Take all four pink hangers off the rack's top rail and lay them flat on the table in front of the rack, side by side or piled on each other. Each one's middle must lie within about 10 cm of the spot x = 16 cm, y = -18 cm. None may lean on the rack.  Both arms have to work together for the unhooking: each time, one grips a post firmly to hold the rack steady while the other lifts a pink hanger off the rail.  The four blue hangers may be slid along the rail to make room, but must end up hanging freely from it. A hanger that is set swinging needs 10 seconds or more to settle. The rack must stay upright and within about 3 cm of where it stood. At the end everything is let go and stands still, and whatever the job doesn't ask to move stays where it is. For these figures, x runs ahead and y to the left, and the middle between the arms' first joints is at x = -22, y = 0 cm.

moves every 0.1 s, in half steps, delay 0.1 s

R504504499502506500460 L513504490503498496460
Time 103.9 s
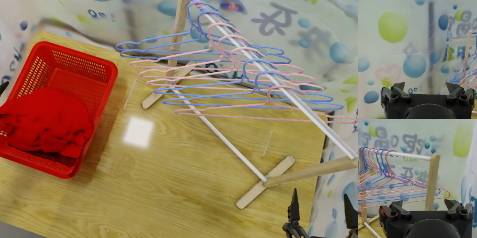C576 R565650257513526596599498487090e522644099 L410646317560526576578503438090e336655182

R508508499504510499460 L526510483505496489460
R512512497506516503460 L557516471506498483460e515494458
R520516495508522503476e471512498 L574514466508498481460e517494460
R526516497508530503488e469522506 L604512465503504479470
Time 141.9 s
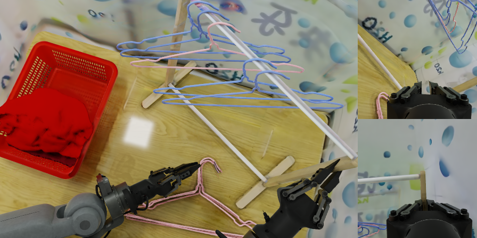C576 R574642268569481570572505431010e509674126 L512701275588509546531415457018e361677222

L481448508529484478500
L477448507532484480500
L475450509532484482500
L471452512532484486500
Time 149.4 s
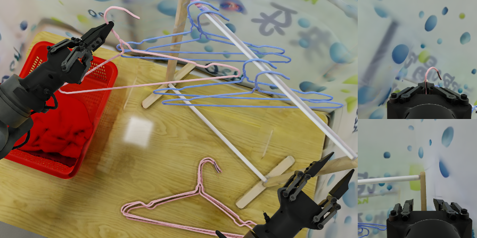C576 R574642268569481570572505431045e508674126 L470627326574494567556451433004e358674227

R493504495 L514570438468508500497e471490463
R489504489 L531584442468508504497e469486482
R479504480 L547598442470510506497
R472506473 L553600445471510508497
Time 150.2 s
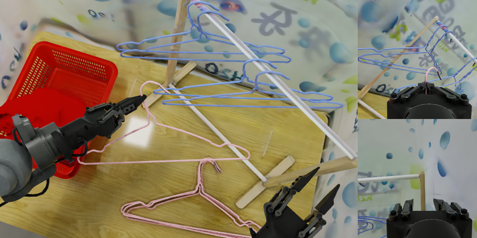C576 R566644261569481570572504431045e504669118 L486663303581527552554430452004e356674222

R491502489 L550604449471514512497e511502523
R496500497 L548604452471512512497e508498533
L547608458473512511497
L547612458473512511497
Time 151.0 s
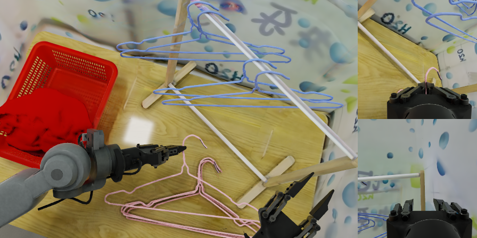C576 R565645259569481570572504431045e503668116 L507704284581554521558423473004e368677231

L548604464473510513497
L540598469475508511497e543500541
L526588479483506510497e526490545
L515578490491506509497
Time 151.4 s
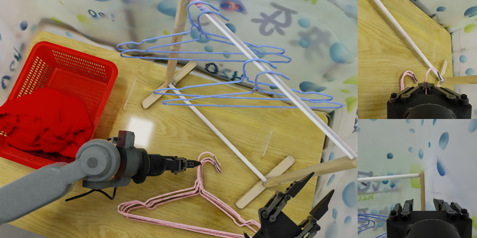C576 R565645259569481570572505431045e503668116 L515721277578562507562424481004e376678237

L509562491493504505497
L507548493
L502536498e498488529
L502526498e495484537
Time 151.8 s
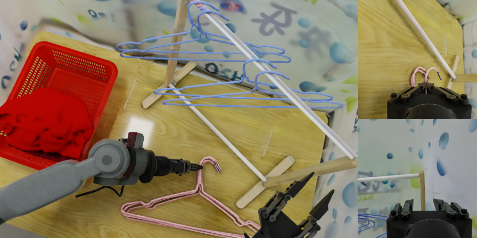C576 R565645259569481570572505431045e503668116 L517732275577563503563424483004e378677241

L496516502
L498508500
L498504500
L498504500
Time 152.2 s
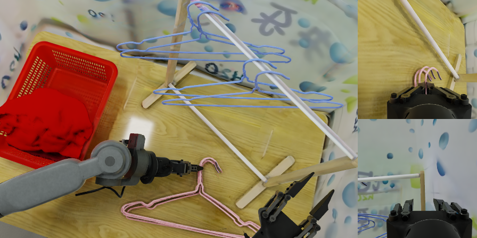C576 R565645259569481570572505431045e503668116 L517734276577564503563425483004e378676244

hold
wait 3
L500500500498500500515
L500500500498500500515
L492492501500500500512
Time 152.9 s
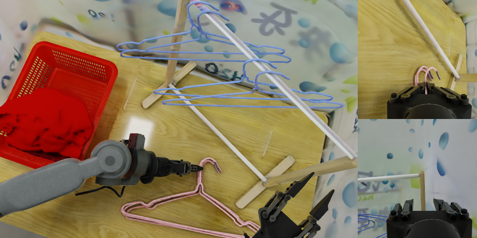C576 R565645259569481570572505431045e503668116 L517734276577564502564425483015e377675245

L486484502e478484521
L480464499e467478526
L477448497
L483426494
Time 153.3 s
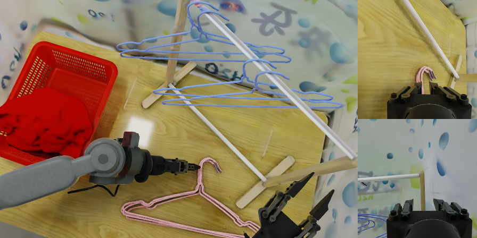C576 R565645259569481570572505431045e503668116 L513731276576565503564425484018e373673247

L488412498
L498422496
L502438498
L502468498e494488517
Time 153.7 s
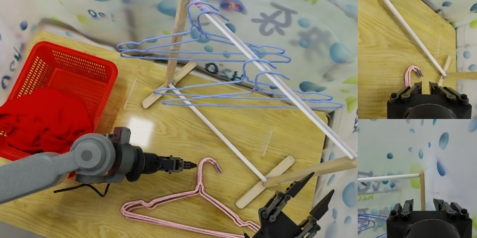C576 R565645259569481570572505431045e503668116 L510716276576565502564425483018e369670249

L502484500e496490515
L502496498
L503496496
L502496498
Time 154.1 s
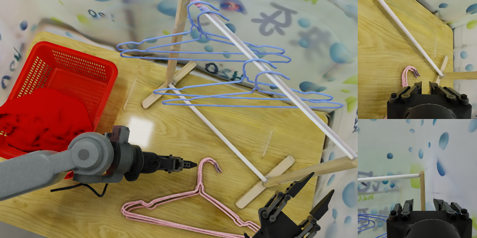C576 R565645259569481570572505431045e503668116 L510714276576564503564425483018e368669251

L501496496
L501498496
hold
hold
hold
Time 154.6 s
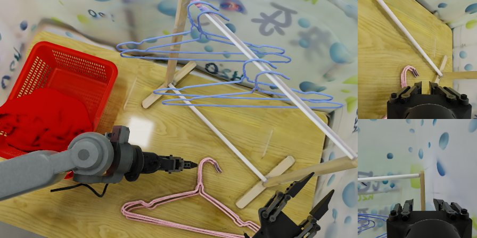C576 R565645259569481570572505431045e503668116 L510714276577564502564425483018e368669251

hold
hold
hold
hold
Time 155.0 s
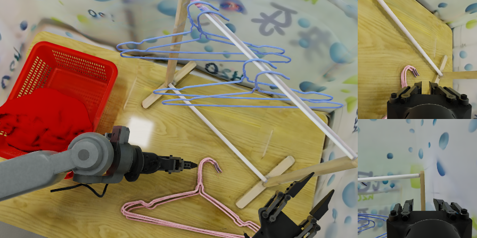C576 R565645259569481570572505431045e503668116 L510714276577564502564425483018e368669251

hold
hold
hold
hold
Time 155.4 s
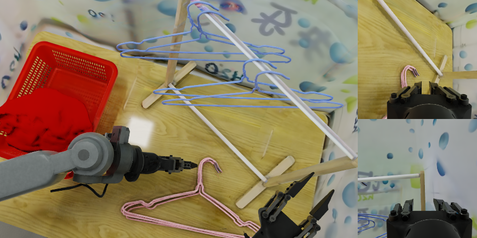C576 R565645259569481570572505431045e503668116 L510714276577564502564425483018e368669251

hold
hold
hold
hold
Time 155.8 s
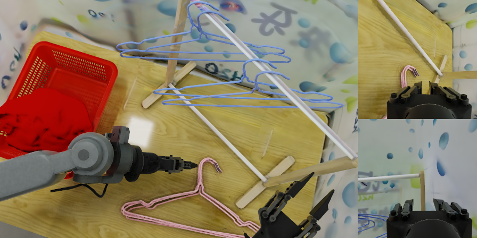C576 R565645259569481570572505431045e503668116 L510714276577564502564425483018e368669251

done
